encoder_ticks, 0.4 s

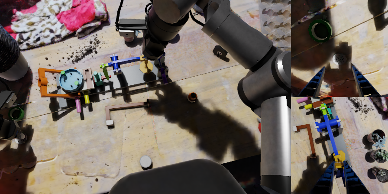R joints -87 -43 55 -63 -90 87 -126, 502 -86 161, 7 28 -96, 97 -24 0, 19. L joints -60 85 -63 -94 93 75 87, 356 389 55, 0 0 -100, -36 -93 0, 60. Camera 144 -7 841, 30 -6 -95, -21 -98 0
1056,1554,2669,1328,1022,3033,613,19,1368,3014,1333,981,3107,2897,3041,60

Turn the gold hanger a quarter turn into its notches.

1030,1604,2669,1453,999,3075,388,0,1368,3014,1333,981,3107,2897,3041,60
